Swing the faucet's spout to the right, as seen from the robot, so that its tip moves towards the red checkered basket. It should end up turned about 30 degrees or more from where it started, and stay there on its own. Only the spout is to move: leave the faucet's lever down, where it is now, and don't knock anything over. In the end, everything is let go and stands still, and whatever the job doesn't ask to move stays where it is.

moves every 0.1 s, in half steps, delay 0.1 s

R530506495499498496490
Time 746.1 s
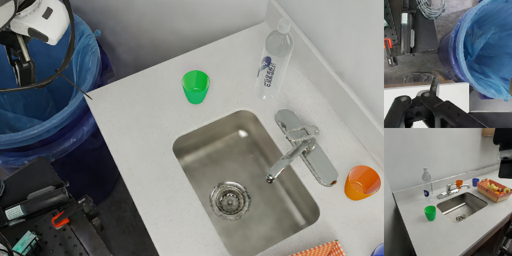C560 R421659374467593512457473587088e384593262

R560510493501496494490
R569512491501494492493
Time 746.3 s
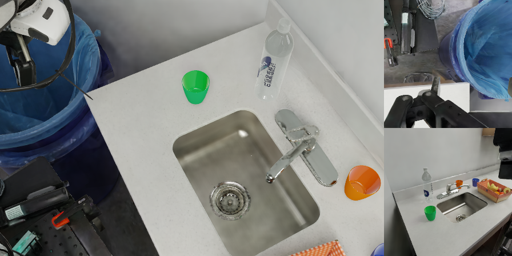C560 R423660374468594512457474586078e384593262

R586514491501492492488
R594516490500492490488
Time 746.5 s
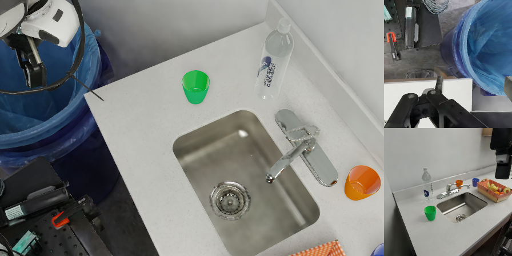C560 R429661373469594512455475586076e385592263

R602518490500490488490
R580510496500492490500
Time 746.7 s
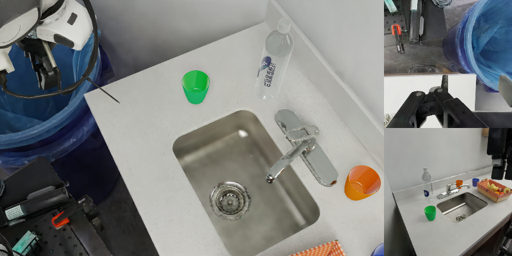C560 R435663372471595511453476585065e387591265

R582510495500492490487
R588510496500492490487
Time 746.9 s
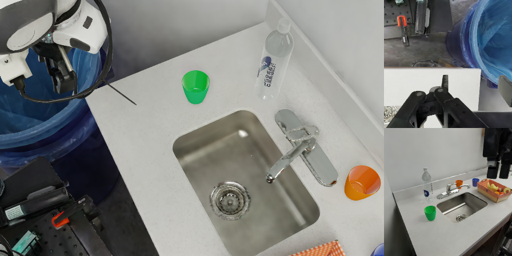C560 R440665371473596511452476584063e388590267

R600512493500490488490
R582508495500492490500
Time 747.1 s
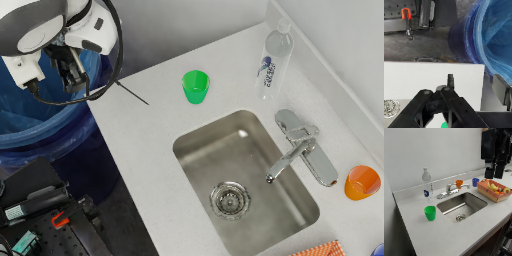C560 R446666370475596511450478583052e389589268

R584512495500492490488
R588514494500490490487
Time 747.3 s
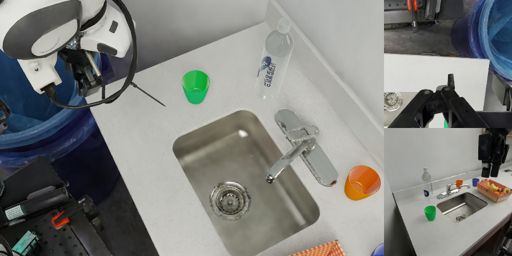C560 R452667369477597511448478583050e391588270

R600516493500490488490
R582512495500492490500
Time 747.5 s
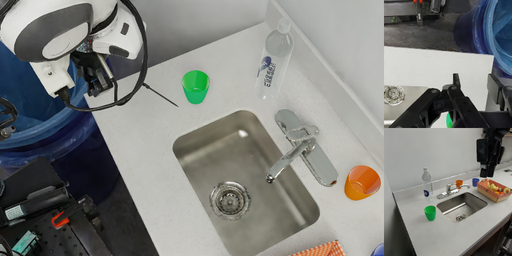C560 R458669369479597511446479581040e393588272

R584514495500492490487
R590516494500490490487
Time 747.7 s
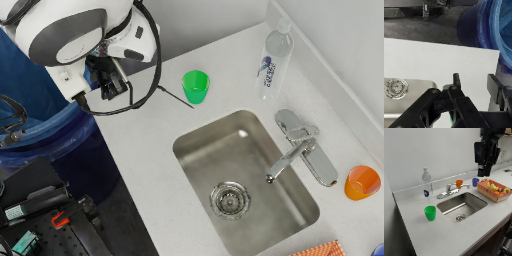C560 R463671368481598511444480581040e395587274

R600518493500490488487
R582514493498492490500
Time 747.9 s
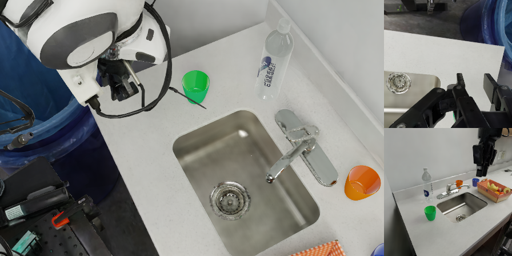C560 R469672367483598511442481580027e397586276

R584516493498492490488
R590518494500490488488
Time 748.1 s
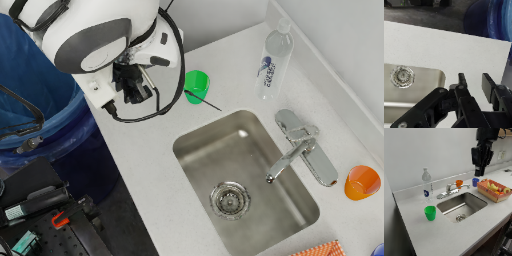C560 R474674367485598510441483579024e399586278

R600522493500490488491
R584516493500492490500
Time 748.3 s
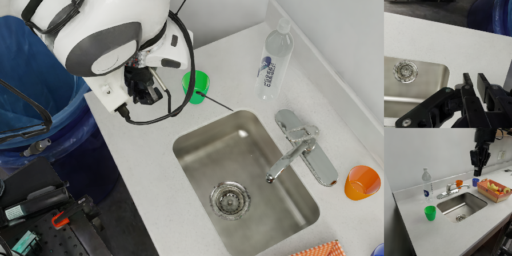C560 R480676366488599511439484578014e402585279

R586520493498492490487
R590522492498490488487
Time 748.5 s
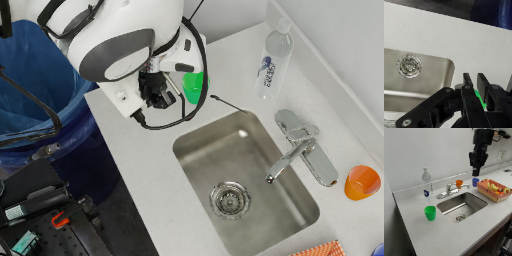C560 R485678365489599511438485577012e404585281

R600526491500490488490
R582520493498490490500
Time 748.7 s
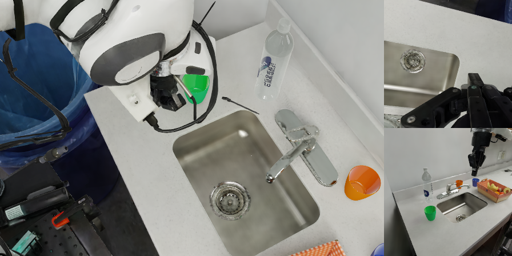C560 R491680365492599510436487576001e407584283

R586522493498490490500
R590524492498490488500
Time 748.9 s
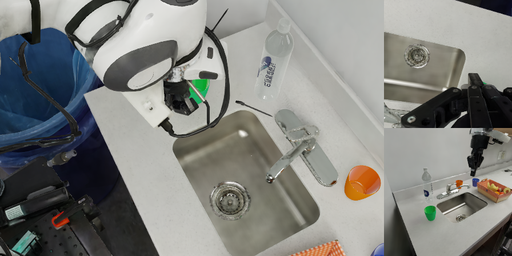C560 R496683364493599510434488575001e410584285

R600528491500490488490
R582522491500492490498
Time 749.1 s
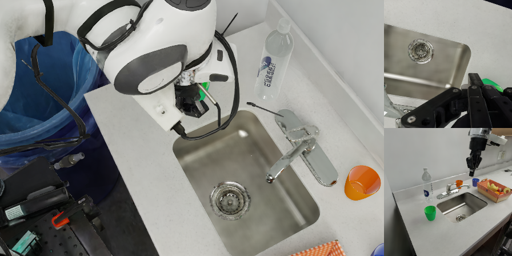C560 R502685363496599510433490573001e413584287

R586524491498492490498
R590528492498490488500
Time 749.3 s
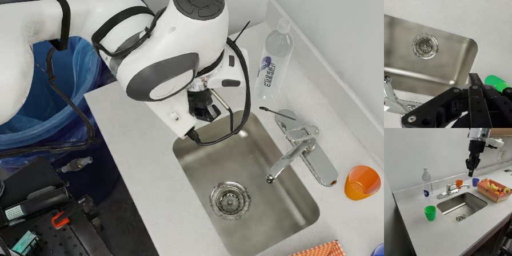C560 R507687362498599511432491572000e416584289

R598532493498490488500
R582526493498490490500
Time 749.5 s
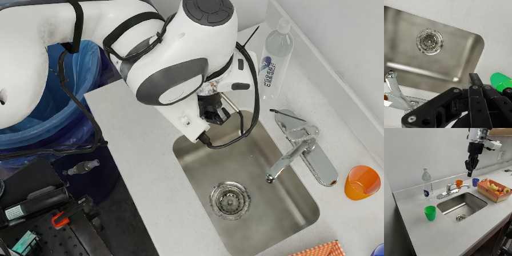C560 R513690362500599511430492571000e419585291

R584530493498490490500
R590532492500490488500
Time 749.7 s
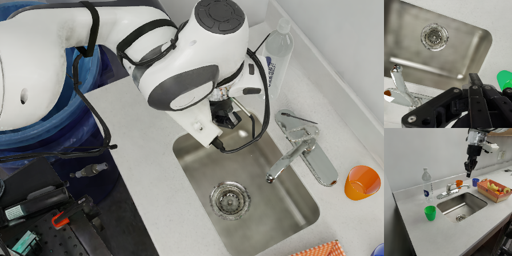C560 R518693361502599511429494570000e422585294

R598536491500490486500
R582528491498492490500
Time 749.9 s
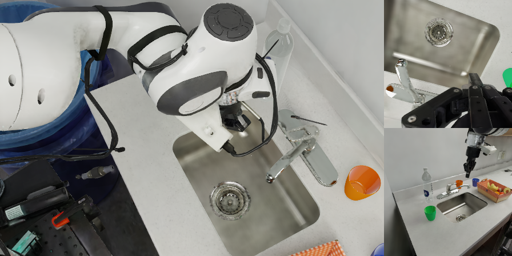C560 R523695361504599512427495569000e426586296

R582534491499492492500
R584536493499492492500
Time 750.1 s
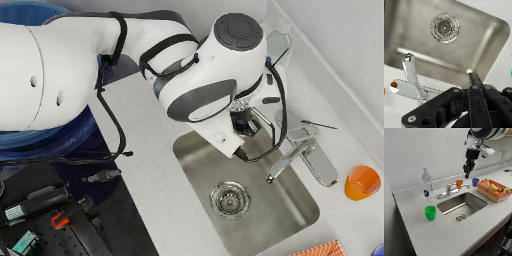C560 R528698360506599511427497568000e429587298

R586536493499492492500
R578534494499494492500
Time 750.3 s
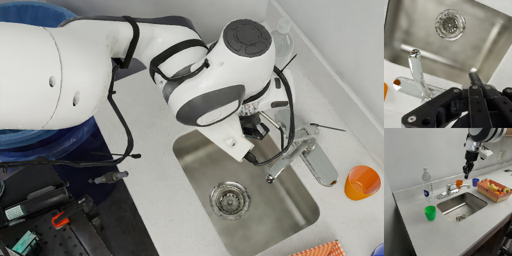C560 R533701359507599511425498567000e433588300

R568532498499496494500
R559526499
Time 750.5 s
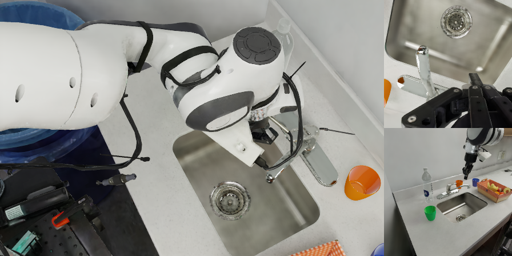C560 R537705358508599510425499566000e436589302

R549520501
R543514501
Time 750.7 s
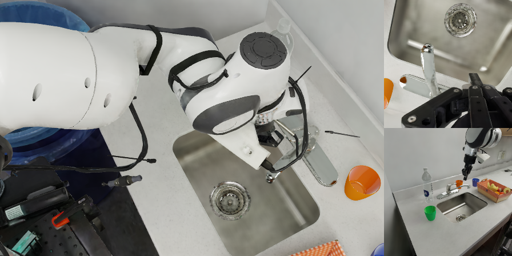C560 R540707358509599510425500566000e438591303

R539510502
R535508501
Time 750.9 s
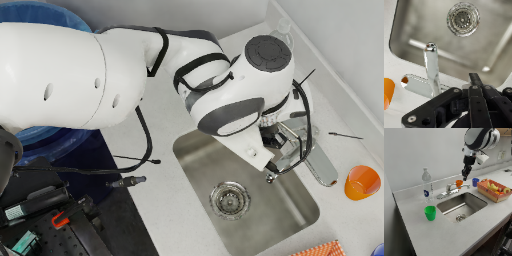C560 R542708358509599509425500566000e440591304

R533508501
R533508501
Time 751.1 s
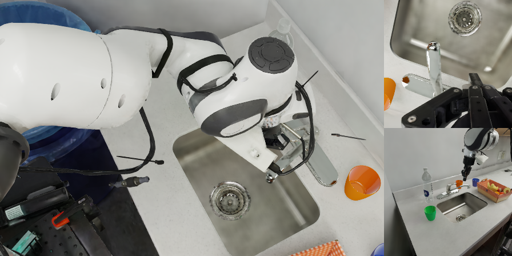C560 R543709357509599509425501566000e441592305

R531506503
R527502504
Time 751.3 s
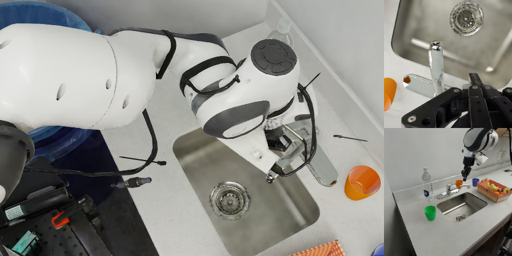C560 R544710357509599509425501566000e442593305

R521498505
R519496505
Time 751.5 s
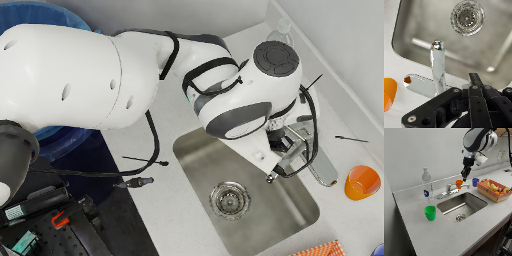C560 R545711357509599509425501566000e443593305

R517494503
R512494502
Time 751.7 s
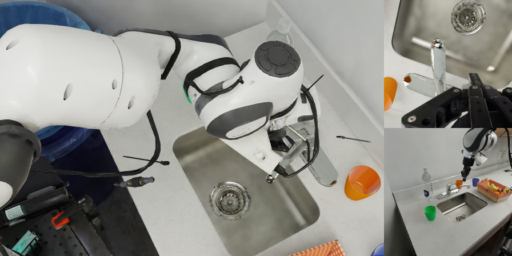C560 R546711358509599510425501566000e443593305

R508498501
R504500501
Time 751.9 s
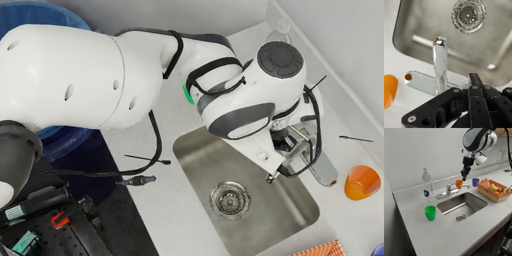C560 R547710358510599511424500565000e444593306

hold
hold
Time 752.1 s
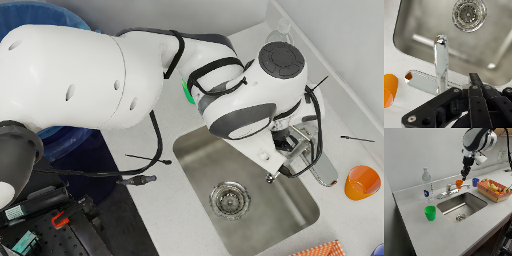C560 R547710358510599511424500565000e444593306

hold
hold
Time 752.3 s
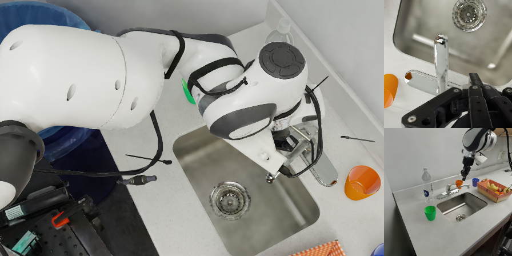C560 R547710358510599511424500565000e444594306

hold
R496530503
R495560505
R495558505
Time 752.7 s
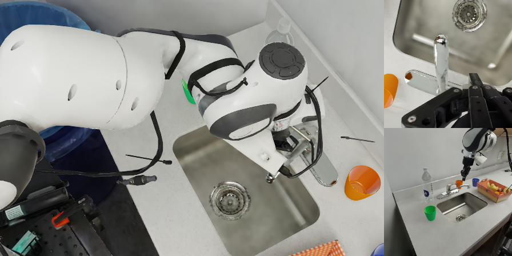C560 R548712358510599511424500565000e445594306

R492576503
R490582502502502502500
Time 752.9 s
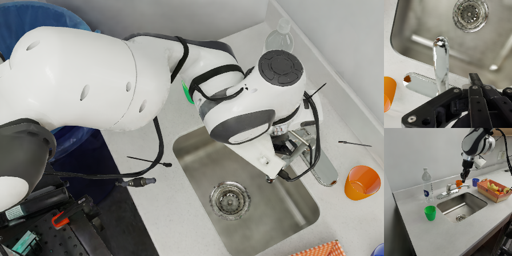C560 R548718358510599511424500566000e448596308

R490562502
R495556491
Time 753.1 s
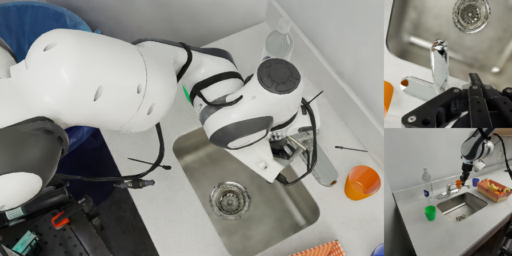C560 R548724358509599511425500566000e450598310

R503548481
R510530472502498500500
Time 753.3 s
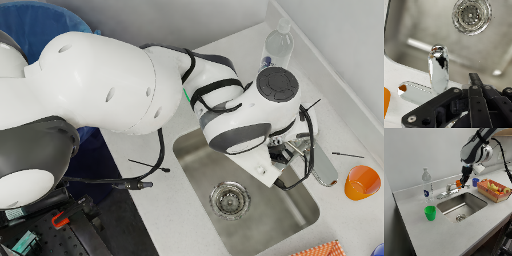C560 R548728358509599511425500566000e452599310

R515518465
R519506465500488500500
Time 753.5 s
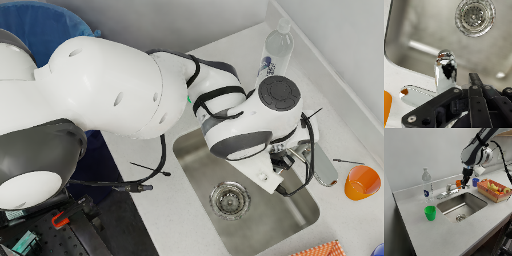C560 R550730355509599511425500566000e453600310

R521500468500478500500
R530498469500470500500
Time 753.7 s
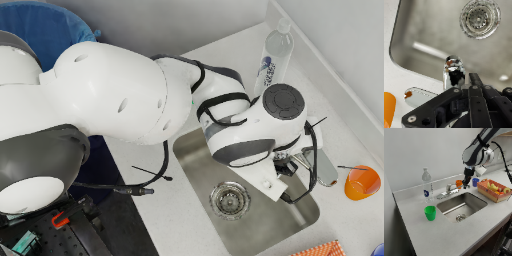C560 R551730352510599511422500563000e454600309

R536498468500464502500
R543500465500460502500
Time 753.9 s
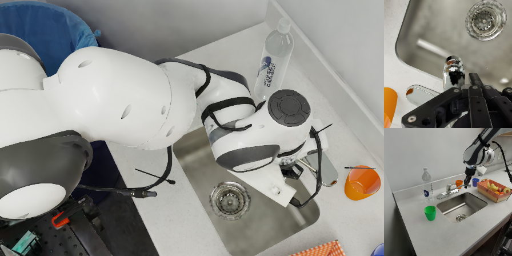C560 R554730349509599512417501556000e456601308

R549500464501456504500
R556500467501452504500
